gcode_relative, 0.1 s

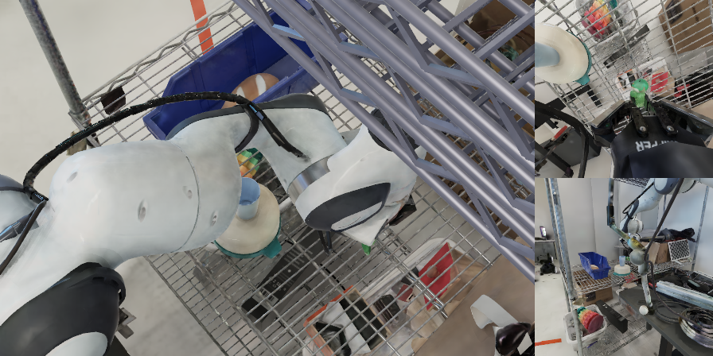R 750 -26 81, 4 1 -100, 91 -41 3, 24. Camera 357 -274 1140, 28 35 -89, 79 -61 0

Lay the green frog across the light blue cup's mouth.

G91 G1 X-0.3 Y-0.1 Z21.5 A0.0 B0.0 C0.0 S0.0
